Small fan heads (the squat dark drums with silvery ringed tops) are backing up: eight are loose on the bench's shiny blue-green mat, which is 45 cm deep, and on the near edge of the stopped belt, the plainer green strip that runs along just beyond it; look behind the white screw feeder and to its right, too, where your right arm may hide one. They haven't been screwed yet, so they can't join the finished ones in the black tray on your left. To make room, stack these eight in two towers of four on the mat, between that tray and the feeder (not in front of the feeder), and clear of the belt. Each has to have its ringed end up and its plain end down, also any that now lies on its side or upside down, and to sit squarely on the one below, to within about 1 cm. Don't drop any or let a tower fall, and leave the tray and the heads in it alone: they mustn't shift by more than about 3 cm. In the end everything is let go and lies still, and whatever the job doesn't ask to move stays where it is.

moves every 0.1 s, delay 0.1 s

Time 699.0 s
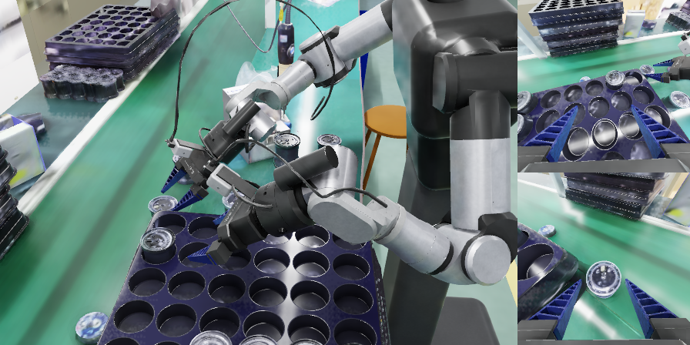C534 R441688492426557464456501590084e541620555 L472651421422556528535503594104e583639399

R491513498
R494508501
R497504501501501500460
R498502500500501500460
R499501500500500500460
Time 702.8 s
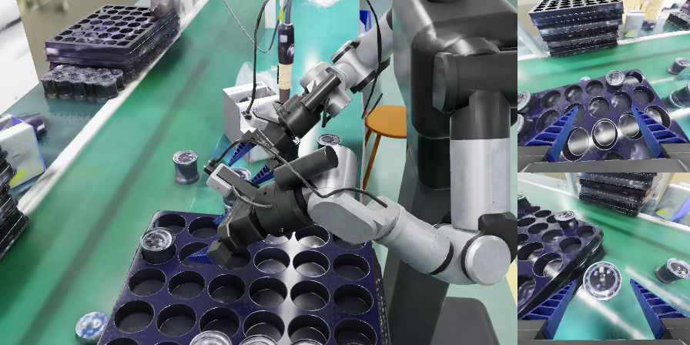C534 R485669497424556467460499592103e566634575 L472651421422556528535503594104e583639399

R487479518499520503500
R470487526500525500500
R460499538502523495500e484503471
R459509545502518490500e480495482
R460519550499514489500
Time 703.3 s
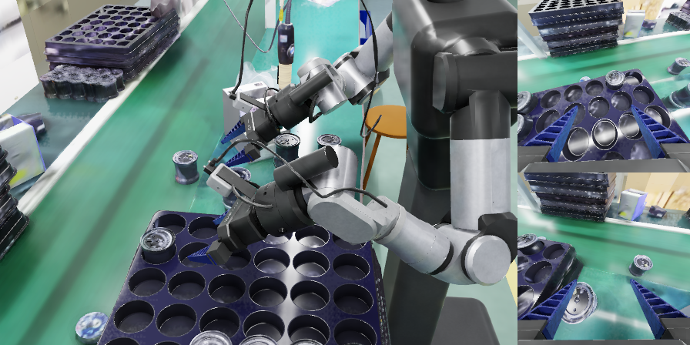C534 R474663511418557496494498600103e563637565 L472651421422556528535503594104e583639399

R462523549498511492500
R466531551499509495500
R468535548499508497500
R474535544500507499500
R478532540500506500500
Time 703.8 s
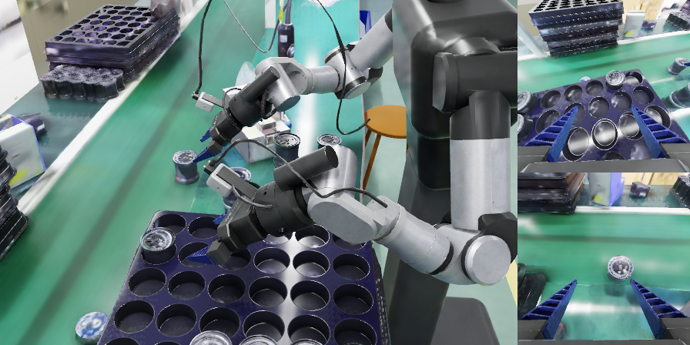C534 R455678536424565508511501599103e559634567 L472651421422556528535503594104e583639399

R485524529500505500500
R491517521501504500500e500502495
R495507509e501503495
R500505502
hold
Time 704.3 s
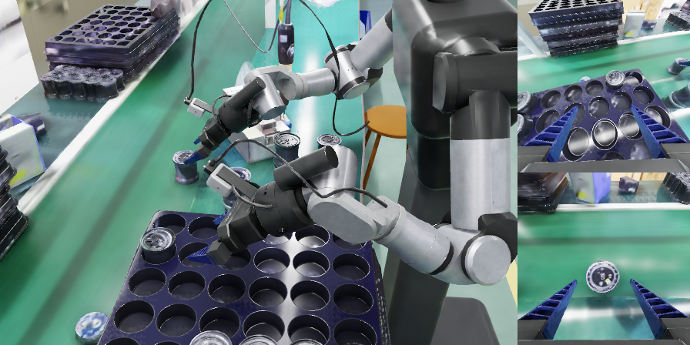C534 R450685545424564512516500599103e558634567 L472651421422556528535503594104e583639399

hold
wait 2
R497510500
R493519501
R490527502
R489532502
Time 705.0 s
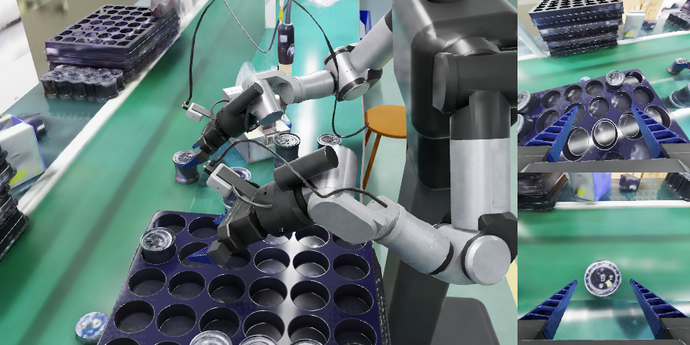C534 R448690545424564512516500599103e558634565 L472651421422556528535503594104e583639399

R492525502500501499487
R496516502500501499487
R497506499500500500460
R499504500500500500460
R499501499500500500460
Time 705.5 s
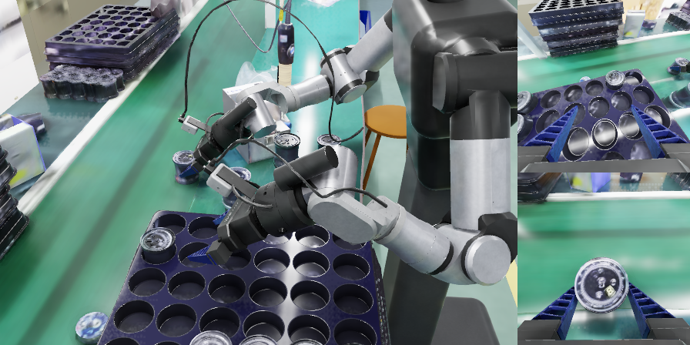C534 R445698546425564513517500599070e555633560 L472651421422556528535503594104e583639399

R500501499500500500460
R501490498500500500460
R502480496500500500460
R508465481501497503490
R515458467502495504490
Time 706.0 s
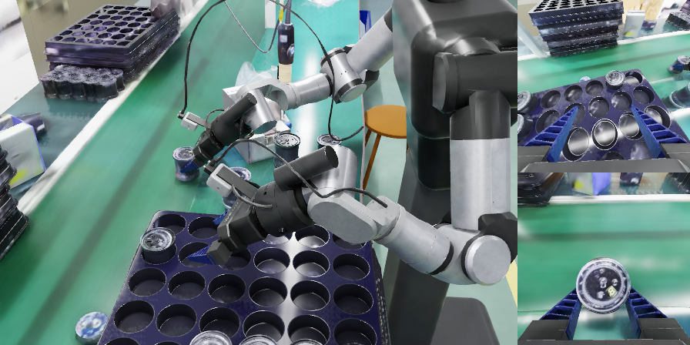C534 R446693544424564513516500599063e555633561 L472651421422556528535503594104e583639399

R521455453502490503490
R524455449502486503490
R525453452500484501490
R526450455499483499490
R526449454499483500490
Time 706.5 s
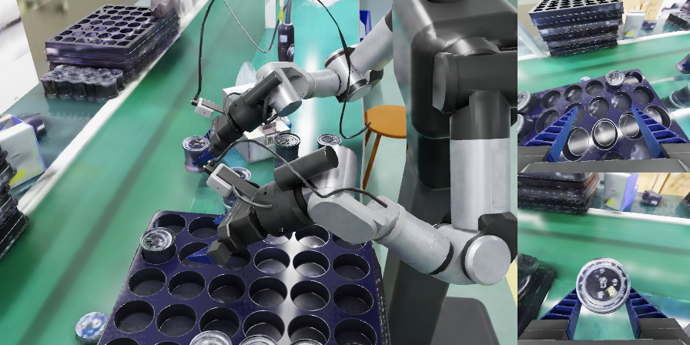C534 R457672522422563498496497600063e558634564 L472651421422556528535503594104e583639399

R529452451499482501490
R532468452499480500490
R532480454499479499490
R525493467500484498490
R517498478500489499490
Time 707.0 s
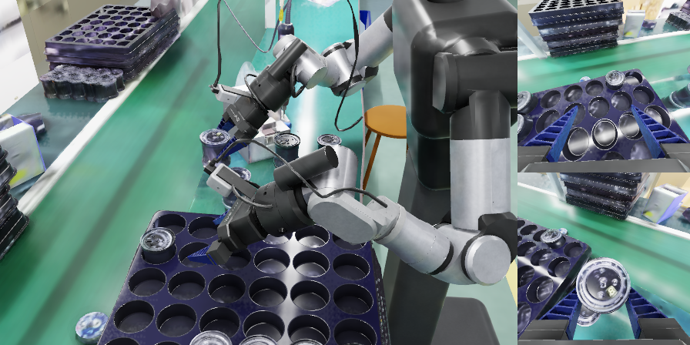C534 R472655499428564472463500593063e555632566 L472651421422556528535503594104e583639399

R509501490500495499490
R503500497
hold
hold
hold
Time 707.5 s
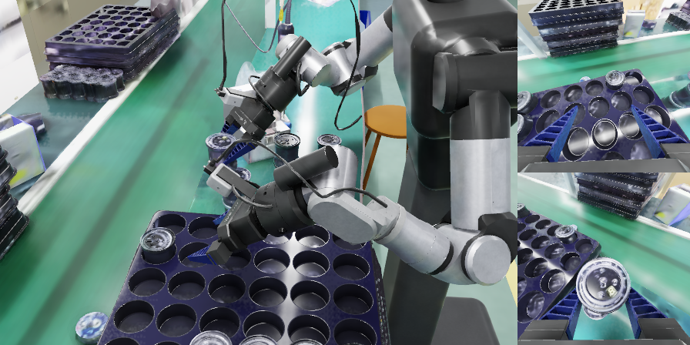C534 R475655495431565467457500590063e556632566 L472651421422556528535503594104e583639399

R510502499
R519504499
R521512498
R517516499
R510514499
R505509499
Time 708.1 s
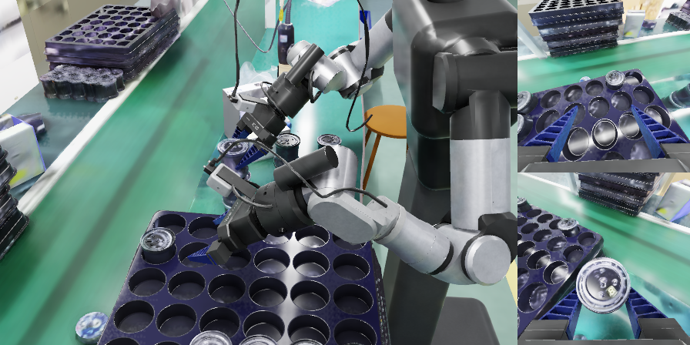C534 R483660495431565467457500590063e560634568 L472651421422556528535503594104e583639399

R501505500500500500540
R501504501500500500540
R505493503500500501535
R510484506501501502515
R510467510503503511500
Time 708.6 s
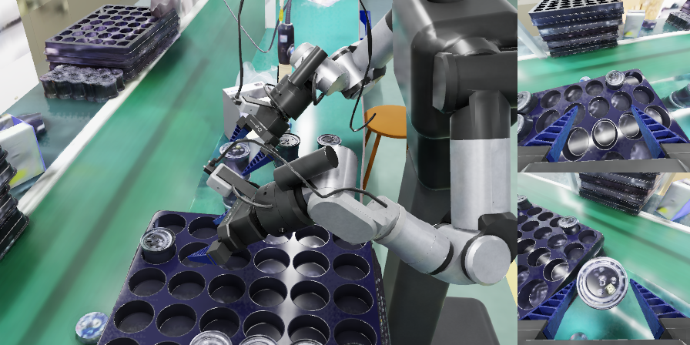C534 R484659495430564467457500590102e562635569 L472651421422556528535503594104e583639399

R508456514505504519500
R504460514508504523500e513507502
R497466517511505525500e515507502
R492479524514504524500
R487487532517504523500
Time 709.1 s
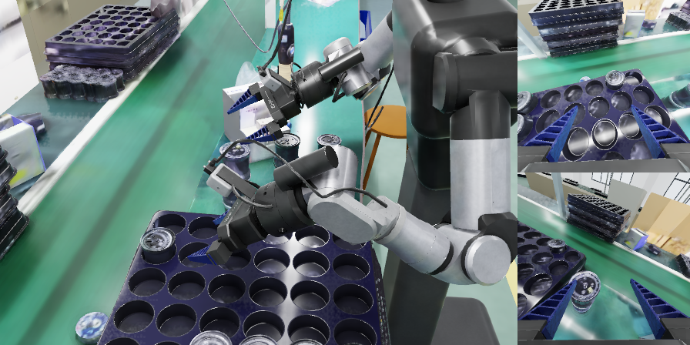C534 R483639505408536482471472591103e567636571 L472651421422556528535503594104e583639399

R485501545519504520500
R486510551520504517500
R497521555515503512500e537491536
R508527552509501509500e545490533
R527529544499499505500
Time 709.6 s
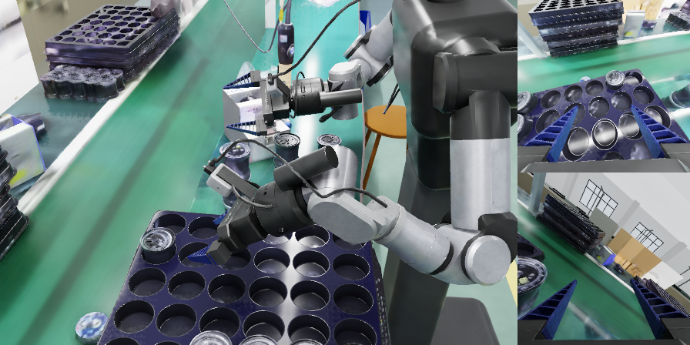C534 R478640529400506494491440580103e579632587 L472651421422556528535503594104e583639399

R542529534492497502500
R553527524487498500500
R558526518484499498500e554484512
R560524516483501496500e551484507
R560523519484503495500
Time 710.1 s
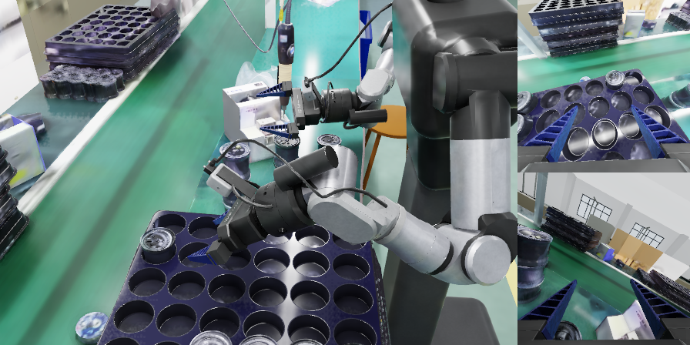C534 R501652543400500491492457590103e605624598 L472651421422556528535503594104e583639399

R559522520484506494500
R559524521486509492500
R558525522487511492500
R557526523487511493500
R555532524489512494500
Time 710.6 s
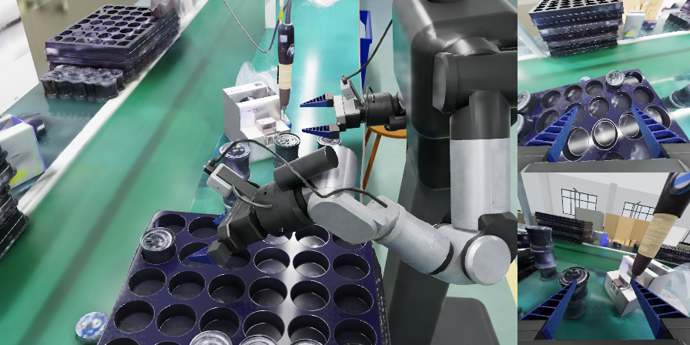C534 R530662554400509505503484599103e623616598 L472651421422556528535503594104e583639399

R552536524490513494500
R544538519492512495500
R537537515494510497500e518509480
R525529509496507499500e513510483
R515520507498504500500
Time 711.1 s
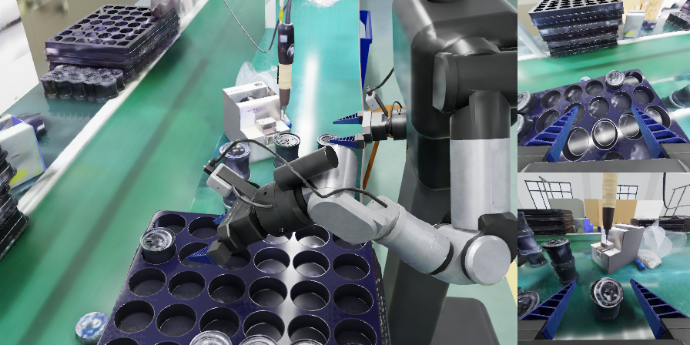C534 R552679564404518522522499597103e633616592 L472651421422556528535503594104e583639399

R506509503
R502503500
hold
hold
R496509500
R491518500
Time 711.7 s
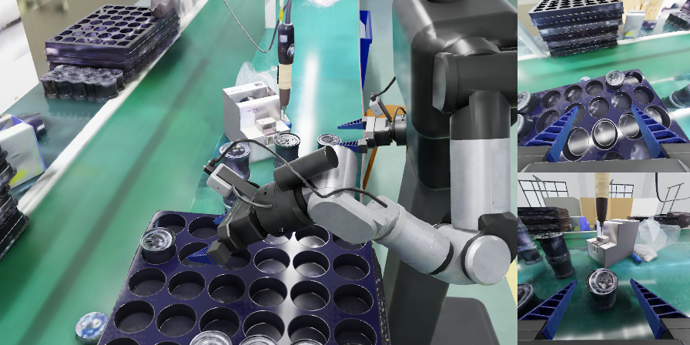C534 R554684565405517524525500597103e633619589 L472651421422556528535503594104e583639399

R486527502
R483530503
R487523503501500500487
R492514503501500500487
R496507502500500500460
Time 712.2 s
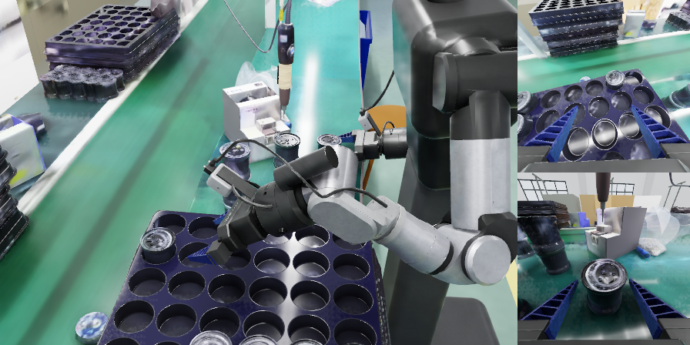C534 R548695566404517524524500597095e629626585 L472651421422556528535503594104e583639399

R498504501500501500460
R499502501500501500460
R500501500500500500460
R500493500500500500460
R499484500500499500460
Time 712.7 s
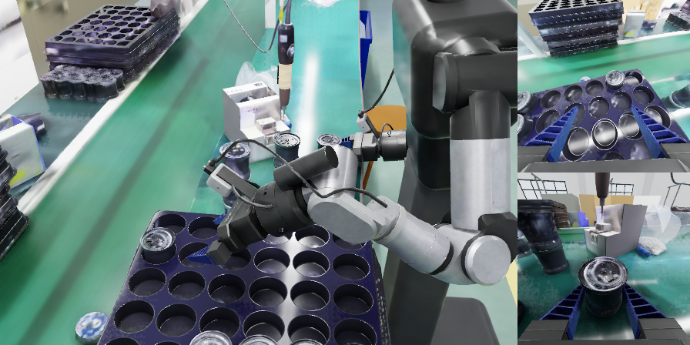C534 R547696566405517525525500597063e628626585 L472651421422556528535503594104e583639399

R494468497499495500490
R489457494499492501490
R480450488499486502490
R473449483499481502490
R470447481499480501490
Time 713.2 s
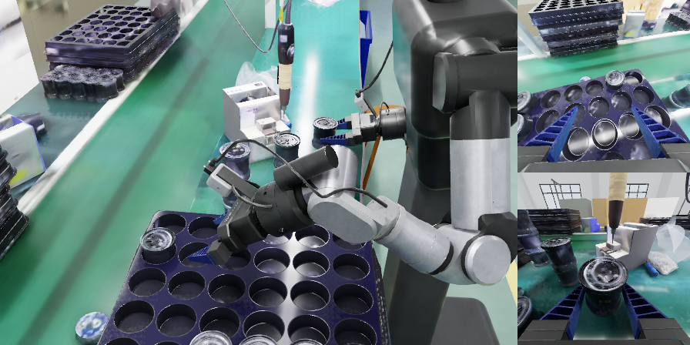C534 R542678562402517508508501600063e626614597 L472651421422556528535503594104e583639399

R471446480499480501490
R468452476499480501490
R465459473500479501490
R464473471500481501490
R465486472501483500490
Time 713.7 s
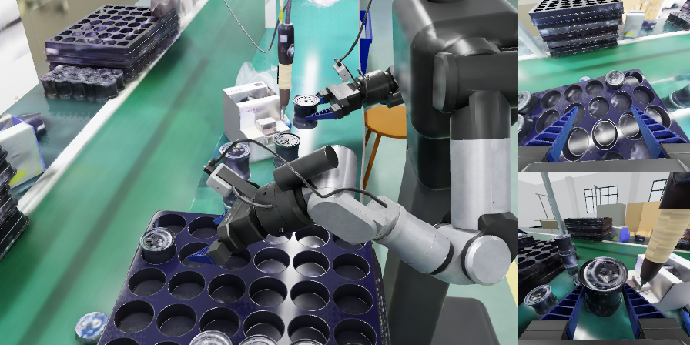C534 R524655549406517469469501595063e610593612 L472651421422556528535503594104e583639399

R474494479501488500490
R481496487501492501490
R491500495500496500490
R496499499
hold
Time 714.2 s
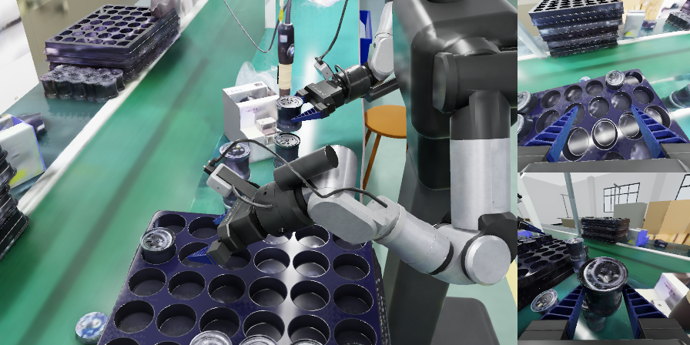C534 R516654543411517457457500590063e603592613 L472651421422556528535503594104e583639399

hold
R499501491 L506502509499502497500
R499504483 L513504518498505494500
R500509481 L522505534495509490500
R500516484 L529508545494511486500
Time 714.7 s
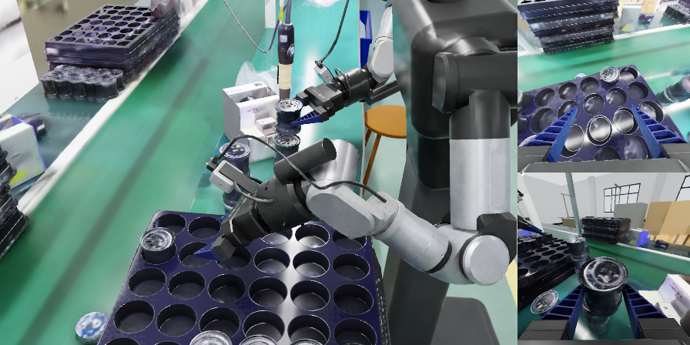C534 R516655539411517457456500590063e604596612 L476653426428562530540502592104e581639399

R500515492 L533509552493513486500
R500510497 L535511553493513487500
R501505499500500500540 L536514553493513488500
R501503499500500500540 L535516552493512489500e473492500
R511496505500501499535 L536519552495512490500e476492500
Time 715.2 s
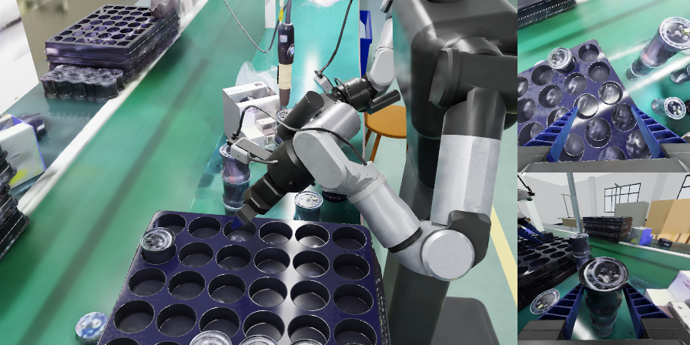C534 R516660536411517457456500590088e605600611 L496661454455583534559499581104e569637401

R520490510500501499515 L537523550494513491500
R535484518500502499500 L537525549495512493500
R543481526501503498500 L537525549496512494500e484501515
R546478537500502499500 L540527547496511495500e483499513
R542473544499500501500 L538528543494511496500
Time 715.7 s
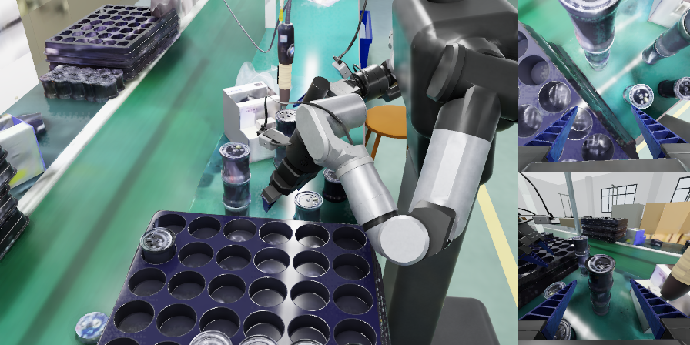C534 R530652545410517460459499591103e607586613 L513672476471590534573497569104e561637406

R538475544 L537527540495509496500
R534476540501498498500 L533525535495508497500
R524481529500498498500 L525519523495505498500e486498515
R516488520501498497500 L517513516496503499500e482494509
R508494509 L505507506497503500500
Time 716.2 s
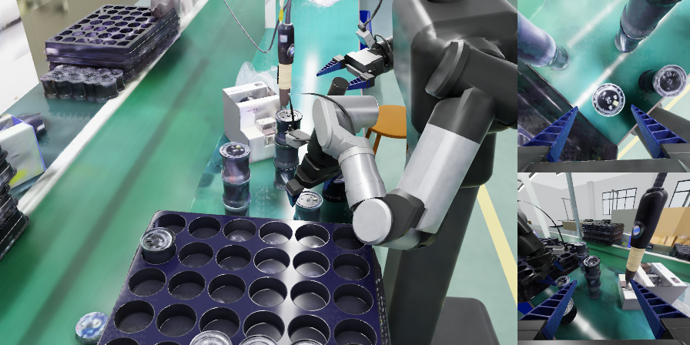C534 R545639563411516458457500590103e599562613 L529684493480594529580499560104e556639416

R503499503 L502503502
hold
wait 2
L500508502
L501517503
L501526502
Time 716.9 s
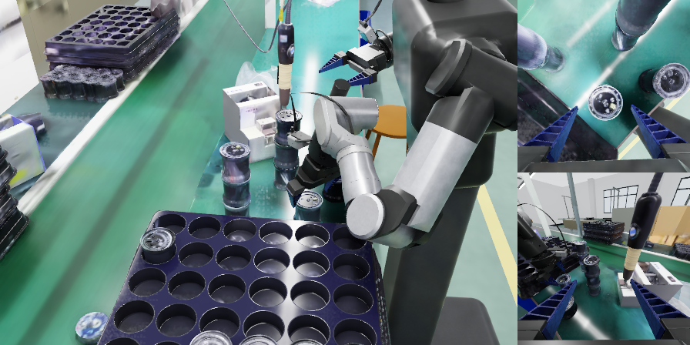C534 R547638565411518457457500590103e597559612 L530687495480594528582500558104e554638417

L500530503e503500496
L500524502500499500487e499498497
L499515499499499500487
L499507499499500500460
L499503500500500500460
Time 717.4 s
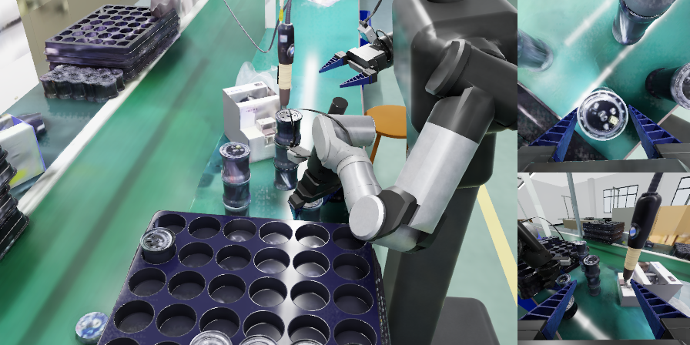C534 R547638565411518457457500590103e597559612 L530697496481594528581499558086e556639416

L499501501500500501460
L500501500500500500460
L500492499500500500460
L499483499500500500460
L492466500501501500490
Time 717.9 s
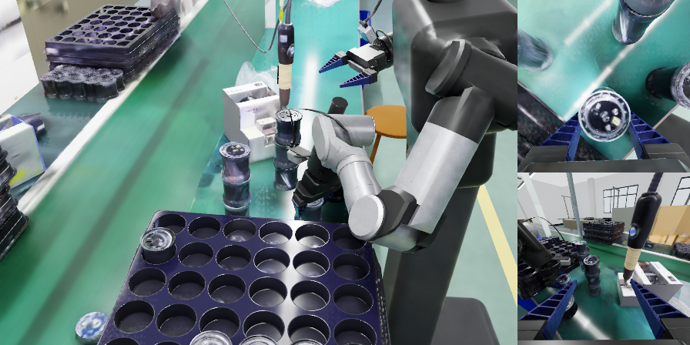C534 R547638565411518457457500590103e597559612 L530696496481594528581500558070e554638416

L488454499502502500490
L478445498504502501490e468475494
L473443497505503500490e463467491
L468441497505502502490
L470441499505502502490
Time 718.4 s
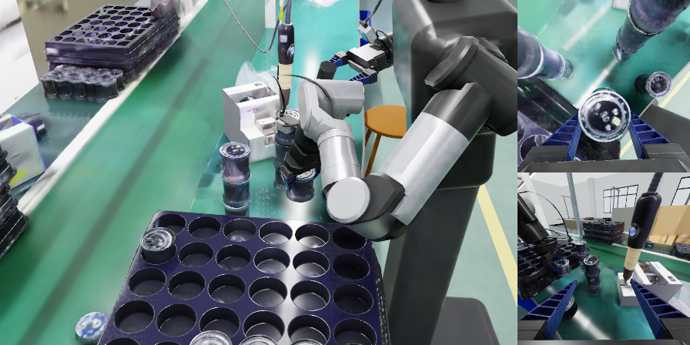C534 R547638565411518457457500590103e597559612 L522672495484593533584494555070e542628415

L472442500504501502490e470462498
L471441499503500502490e469455497
L465445500500499503490
L460450501498497502490
L458467502495496501490e478457514
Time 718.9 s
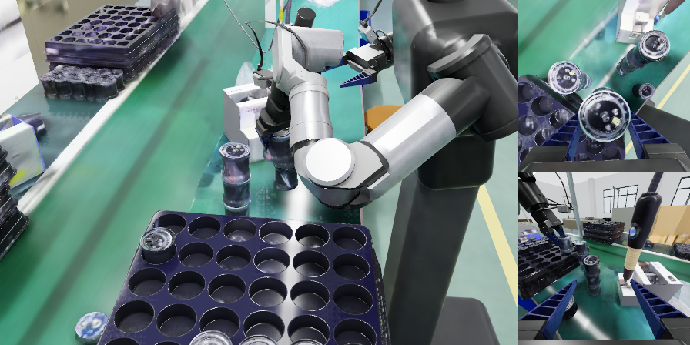C534 R547638565411518457457500590103e597559612 L508643495483591537584494553070e528610416

L457482503493496501490e482458514
L466495500494496501490
L477499501496497500490
L490502501e497488503
L497500500e498490498
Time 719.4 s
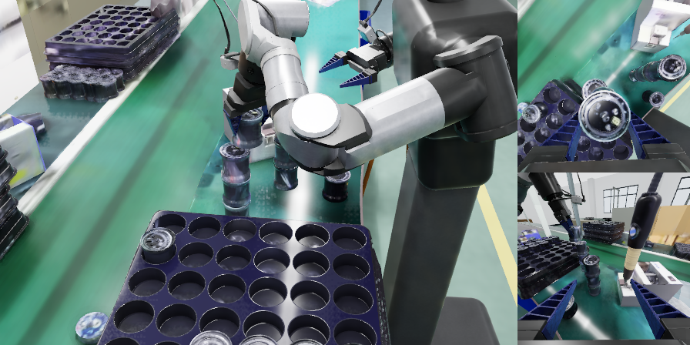C534 R547638565411518457457500590103e597559612 L492637496481594528582499558070e521596423

L498500498
hold
hold
L490502499501500501490
L481505499502500502490
L481512498
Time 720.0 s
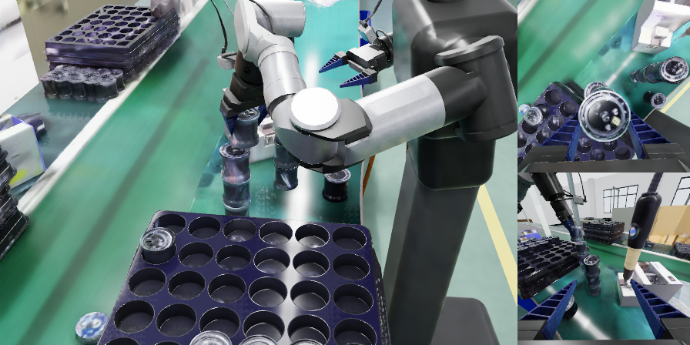C534 R547638565411518457457500590103e597559612 L489637496480593529582500557070e521594422

L486516499501499501490e501497493
L493514499e501494492
L496509497
L499504500500500500535
L499502500500499500535
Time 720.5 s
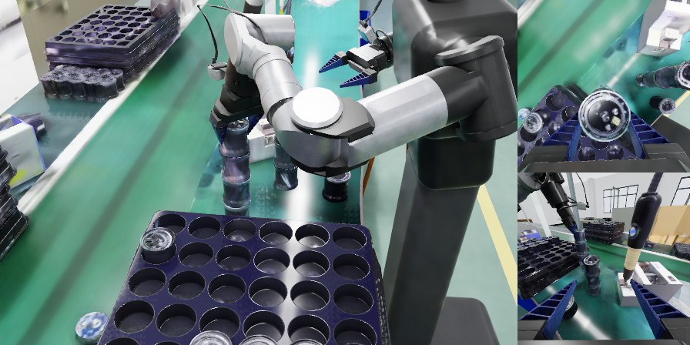C534 R547638565411518457457500590103e597559612 L484643496478593530582500558072e521593419

L503492495500500500529
L507483490500501499510
L515489482502504500500e506490474
L522502476503506501500e513497462
L535525476502510500500
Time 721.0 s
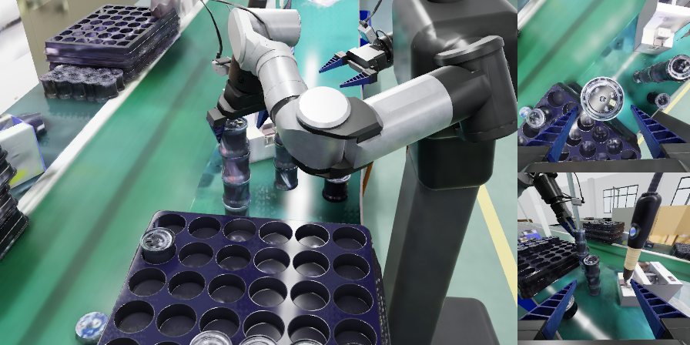C534 R547638565411518457457500590103e597559612 L488639491479592533583499555103e523592413

L544538483504514499500
L552541500505517499500
L554536515506518500500
L555534529507519500500
L552534534507519500500e510537510
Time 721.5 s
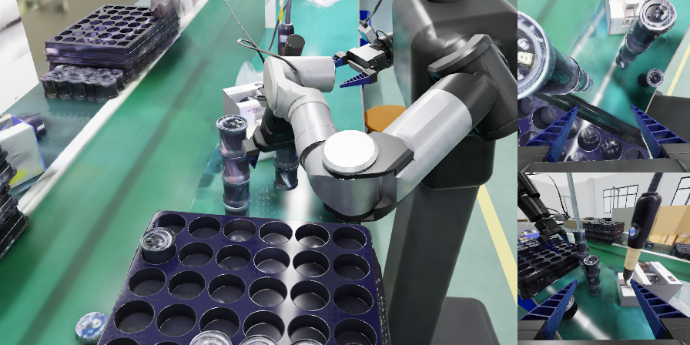C534 R547638565411518457457500590103e597559612 L511656490489589545595496531103e533602399

L550534537507520500500e511538515
L549536537507519500500
L548536536507519500500
L548536536507519500500
L542533533507516501500
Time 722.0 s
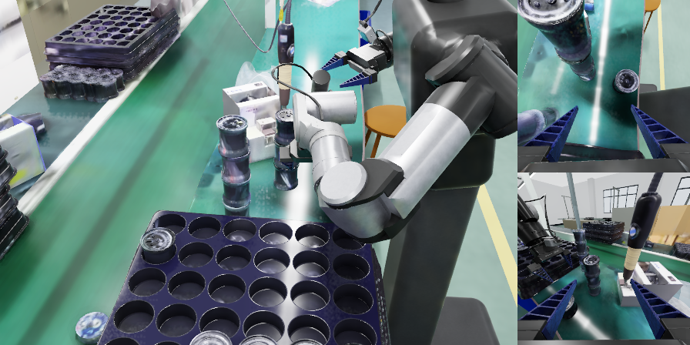C534 R547638565411518457457500590103e597559612 L535673509506582557600497495103e538619406

L540530529506514501500
L529522520504510500500
L520515514503507500500
L508508507
L504503502e505506503
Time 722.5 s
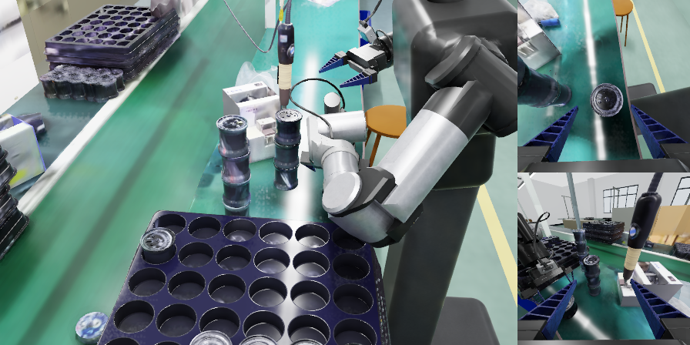C534 R547638565411518457457500590103e597559612 L550684520516577562597500475103e542628413

hold
hold
hold
hold
L502509503
L503517505
